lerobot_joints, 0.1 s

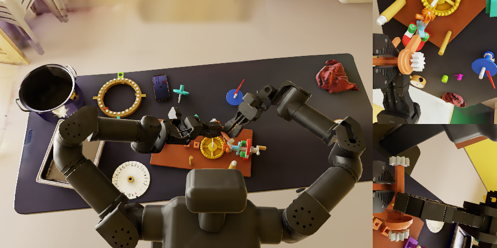R joints -84 -53 98 -89 -52 -4 84, 366 -91 241, -53 62 -57, 81 57 -13, 10. L joints -124 42 -136 -131 -158 -5 2, 379 -62 266, 15 -80 -58, 45 -47 76, 14. Camera -47 52 1351, 39 2 -92, 1 -100 -2
{"right_j1.pos": -84.1, "right_j2.pos": -53.2, "right_j3.pos": 98.2, "right_j4.pos": -89.4, "right_j5.pos": -52.2, "right_j6.pos": -4.0, "right_j7.pos": 83.9, "right_grip.pos": 9, "left_j1.pos": -124.0, "left_j2.pos": 42.0, "left_j3.pos": -136.2, "left_j4.pos": -131.5, "left_j5.pos": -157.6, "left_j6.pos": -5.0, "left_j7.pos": 1.9, "left_grip.pos": 13}

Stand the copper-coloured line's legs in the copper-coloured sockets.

{"right_j1.pos": -84.1, "right_j2.pos": -53.2, "right_j3.pos": 98.2, "right_j4.pos": -89.4, "right_j5.pos": -52.2, "right_j6.pos": -4.0, "right_j7.pos": 83.9, "right_grip.pos": 19, "left_j1.pos": -124.0, "left_j2.pos": 42.0, "left_j3.pos": -136.2, "left_j4.pos": -131.6, "left_j5.pos": -157.6, "left_j6.pos": -5.0, "left_j7.pos": 1.9, "left_grip.pos": 0}
